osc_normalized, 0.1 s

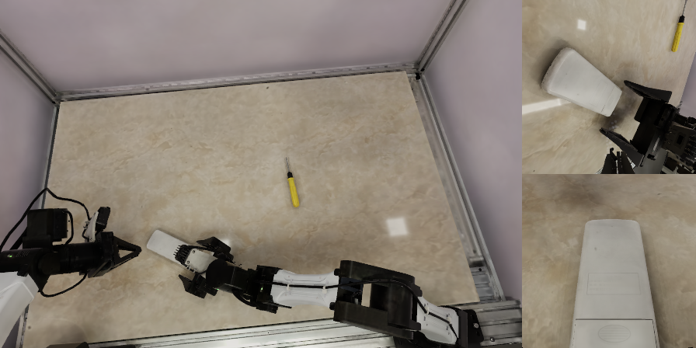R 210 159 28, 44 76 -48, 87 -50 1, 85. L 229 273 111, 17 -71 -68, 18 -66 73, 0. Camera 53 -12 896, 39 -2 -92, -9 -100 -2

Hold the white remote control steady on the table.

[0.002, 0.003, -0.013, 0.000, 0.000, 0.000, -0.88, 0.000, 0.000, 0.000, 0.000, 0.000, 0.000, 1.00]
